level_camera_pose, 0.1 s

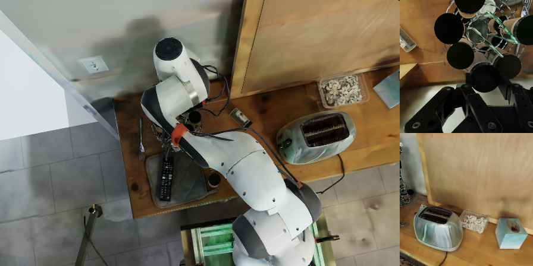R -73 1179 400, 0 100 -2, -99 -1 -11, 43. Camera 1448, 0 97 23, 100 0 0
R482795350500600498401499489043

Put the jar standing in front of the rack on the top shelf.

R481797350499600499401499489003
